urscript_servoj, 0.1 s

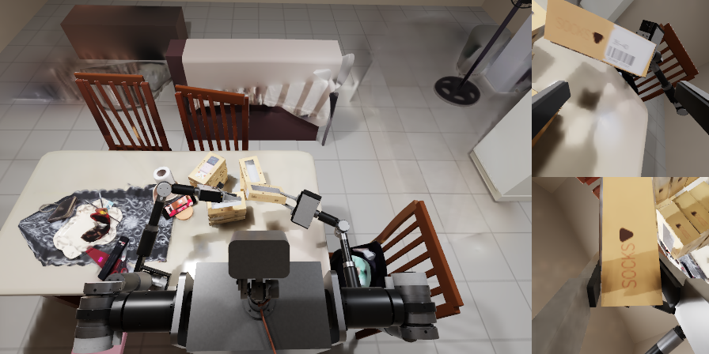R joints 103 -84 -94 -82 95 59 40, 515 -106 187, 48 88 0, -50 28 -82, 35. L joints -106 -86 107 -108 -70 82 1, 491 94 238, 4 -94 -33, -64 -28 72, 79. Camera -132 4 1282, 57 -3 -82, -2 -100 2
servoj([1.7942, -1.4619, -1.6384, -1.4239, 1.6525, 1.0247, 0.6914]) # right
rq_move(146) # right
servoj([-1.8582, -1.5056, 1.8740, -1.8930, -1.2268, 1.4313, 0.0229]) # left
rq_move(8) # left

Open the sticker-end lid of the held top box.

servoj([1.7947, -1.4607, -1.6401, -1.4239, 1.6540, 1.0234, 0.6924]) # right
rq_move(154) # right
servoj([-1.8628, -1.5150, 1.8862, -1.8867, -1.2115, 1.4307, 0.0129]) # left
rq_move(7) # left
